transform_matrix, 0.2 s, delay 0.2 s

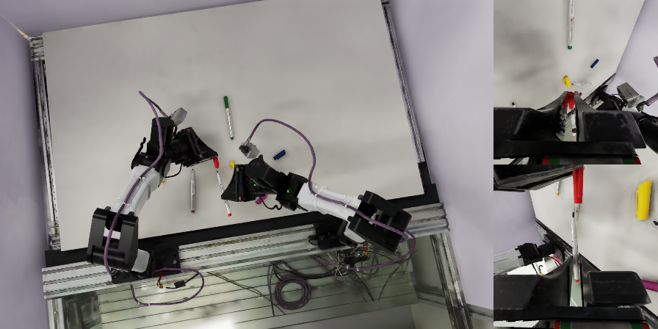R 165 36 84, 24 75 -61, 9 -64 -76, 9. L 289 63 78, 24 -71 -66, 8 -66 74, 14. Camera 15 5 1390, 17 -3 -99, -16 -99 0
right matrix: 0.966 0.089 0.241 0.165 -0.129 -0.645 0.753 0.036 0.223 -0.759 -0.612 0.084; gripper: 0.009
left matrix: 0.966 0.082 0.244 0.289 0.235 -0.663 -0.711 0.063 0.104 0.744 -0.660 0.078; gripper: 0.014

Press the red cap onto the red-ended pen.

right matrix: 0.965 0.079 0.251 0.170 -0.139 -0.657 0.741 0.032 0.223 -0.750 -0.623 0.080; gripper: 0.000
left matrix: 0.970 0.074 0.230 0.284 0.220 -0.666 -0.713 0.058 0.100 0.742 -0.663 0.079; gripper: 0.000
